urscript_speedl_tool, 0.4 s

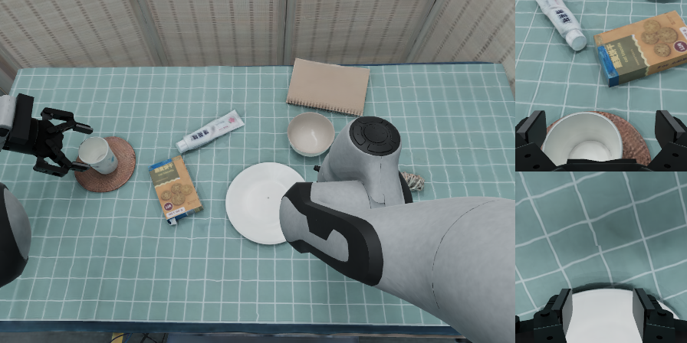R 120 766 252, -8 100 2, -34 0 -94, 45. L -401 724 377, 70 71 10, 9 5 -99, 81. Camera 855, -2 92 40, 100 3 0

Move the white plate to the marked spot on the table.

speedl(in_tool([0.001, -0.001, -0.001, 0.00, 0.01, 0.00]), a=5) # right
rq_move(120) # right
speedl(in_tool([0.099, 0.031, 0.100, -0.10, -0.31, 0.18]), a=5) # left
rq_move(120) # left
